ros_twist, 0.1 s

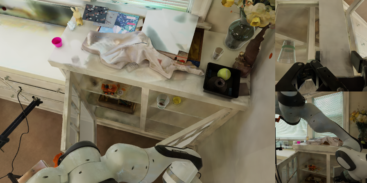R 603 -148 -195, 23 67 -70, -94 34 1, 58. Camera 385 -172 887, 32 31 -89, 69 -72 0

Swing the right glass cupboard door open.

twist: {linear: {x: -0.027, y: -0.120, z: 0.002}, angular: {x: 0.01, y: 0.00, z: 0.26}}
gripper: {position: 0.017}
